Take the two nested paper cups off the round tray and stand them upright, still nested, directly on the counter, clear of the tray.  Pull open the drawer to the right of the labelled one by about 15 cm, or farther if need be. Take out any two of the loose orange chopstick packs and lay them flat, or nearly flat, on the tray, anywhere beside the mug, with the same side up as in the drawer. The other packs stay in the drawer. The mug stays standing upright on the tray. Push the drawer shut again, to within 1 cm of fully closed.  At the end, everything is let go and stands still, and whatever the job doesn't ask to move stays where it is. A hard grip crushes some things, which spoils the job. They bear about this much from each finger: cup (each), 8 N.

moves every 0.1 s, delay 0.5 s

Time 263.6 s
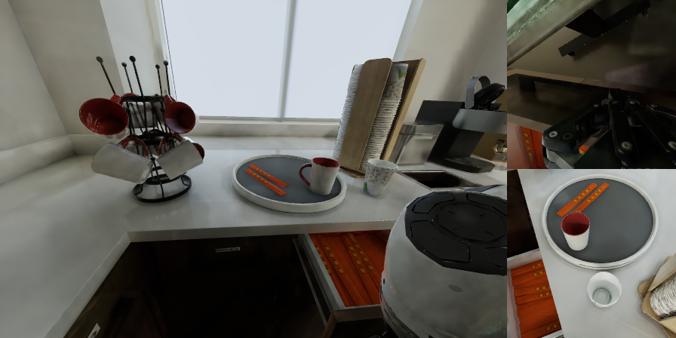C525 R569601279533594510406534491000e606439272

R499500530505499499500
R498500535506498499500
R497499547508498499500
R496498556509498498500
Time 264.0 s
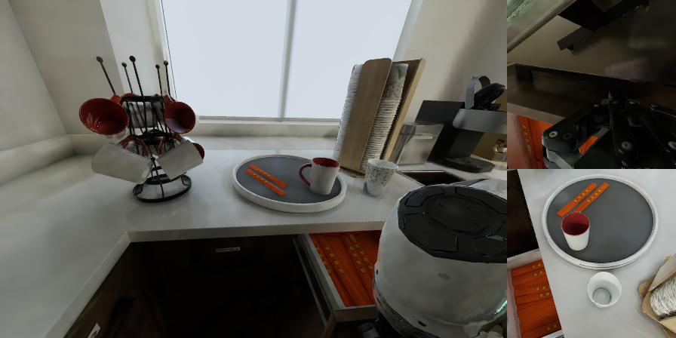C525 R568601284532594514406534491000e606439274

R496498563510498498500
R495498567510497498500
R495498568510497498500
R495497567510497498500
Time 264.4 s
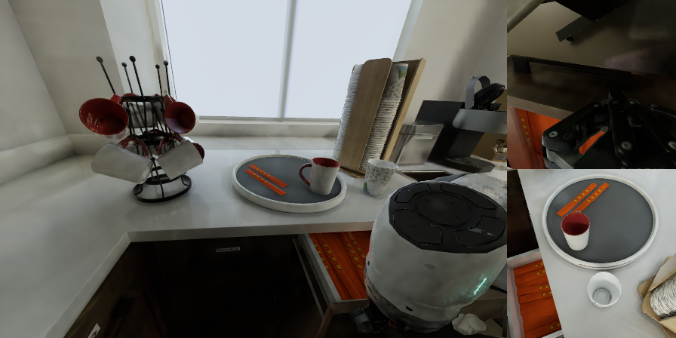C525 R567602291532593518406534490000e606440275

R496497560510498498500
R496497554509498497500
R497497543508498497500
R498497535506499497500
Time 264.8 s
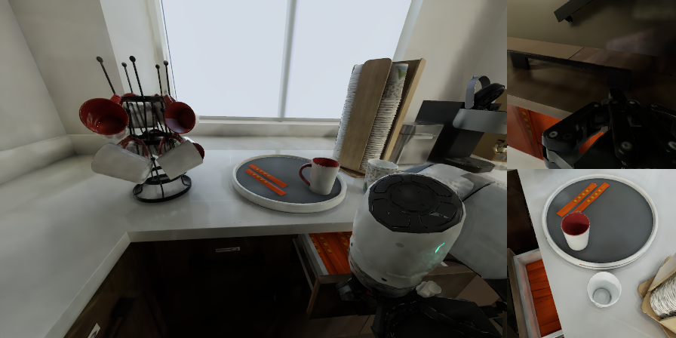C525 R566602306530591527406534490000e604441279

R499497529505499498500
R499497525504499498500
R499496524504499498500
R499496525504500498500
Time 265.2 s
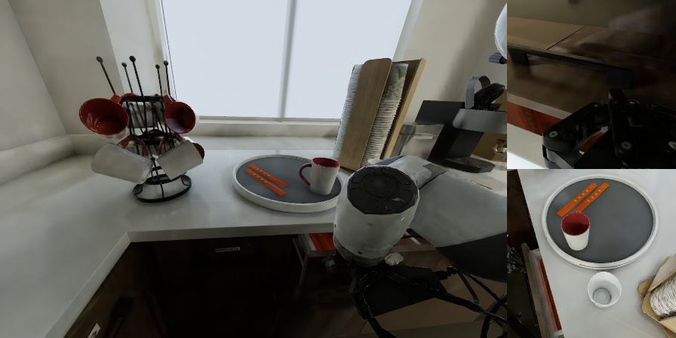C525 R564602321530589534407535490000e602443283

R499496526503500498500
R499496527503500499500
R499496527
R499496526
